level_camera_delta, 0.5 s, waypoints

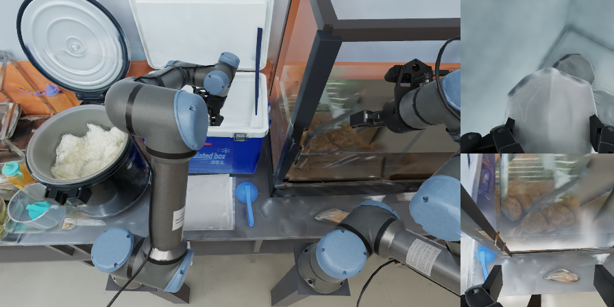R 351 549 436, -1 87 48, 100 3 -2, 88. L -107 931 738, -34 90 -27, -52 6 85, 64. Camera 1159, 0 84 54, 100 1 0

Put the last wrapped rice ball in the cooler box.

L503641499496505511499
